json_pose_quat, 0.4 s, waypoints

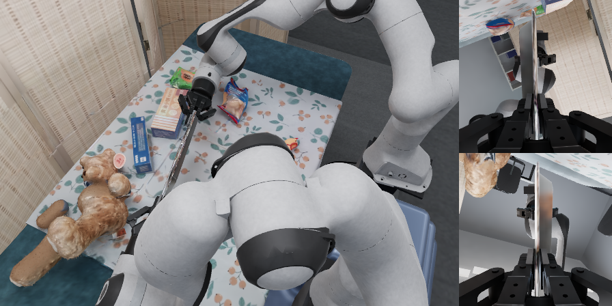R 581 41 177, -27 96 0, -90 -26 -34, 5. L 500 312 175, 28 -96 0, 90 26 34, 5. Camera 154 593 981, 27 -51 -81, -88 -48 1
{"right": {"position": [0.581, 0.041, 0.177], "rotation": [0.518, -0.628, 0.322, 0.483], "gripper": 0.005}, "left": {"position": [0.500, 0.312, 0.175], "rotation": [0.630, 0.517, 0.485, -0.318], "gripper": 0.005}}

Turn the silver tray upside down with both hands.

{"right": {"position": [0.579, 0.042, 0.175], "rotation": [0.332, -0.493, 0.506, 0.626], "gripper": 0.000}, "left": {"position": [0.502, 0.310, 0.175], "rotation": [0.495, 0.331, 0.624, -0.506], "gripper": 0.000}}
